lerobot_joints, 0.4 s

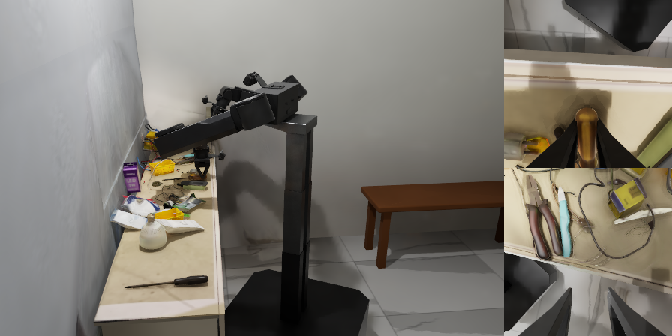R joints -45 58 32 -78 -72 36 77, 600 -396 164, 34 30 -89, 67 -74 0, 36. L joints 67 -11 -91 85 45 -71 -65, 457 -8 20, -2 -1 -100, -53 85 0, 18. Torso joints 60. Base. Camera -534 1741 787, 37 -86 -34, -92 -39 0
{"right_j1.pos": -44.7, "right_j2.pos": 58.0, "right_j3.pos": 31.5, "right_j4.pos": -77.5, "right_j5.pos": -72.4, "right_j6.pos": 36.0, "right_j7.pos": 77.3, "right_grip.pos": 36, "left_j1.pos": 66.9, "left_j2.pos": -11.1, "left_j3.pos": -91.5, "left_j4.pos": 84.8, "left_j5.pos": 45.2, "left_j6.pos": -71.1, "left_j7.pos": -65.3, "left_grip.pos": 18, "t1.pos": 60.1, "forward.pos": 0.0, "left.pos": 0.0, "turn_left.pos": 0.0}

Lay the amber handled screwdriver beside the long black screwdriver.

{"right_j1.pos": -44.7, "right_j2.pos": 58.0, "right_j3.pos": 31.5, "right_j4.pos": -77.5, "right_j5.pos": -72.4, "right_j6.pos": 36.0, "right_j7.pos": 77.3, "right_grip.pos": 36, "left_j1.pos": 74.4, "left_j2.pos": -11.6, "left_j3.pos": -93.8, "left_j4.pos": 88.1, "left_j5.pos": 56.1, "left_j6.pos": -68.8, "left_j7.pos": -68.8, "left_grip.pos": 0, "t1.pos": 60.1, "forward.pos": 0.0, "left.pos": 0.0, "turn_left.pos": 0.0}
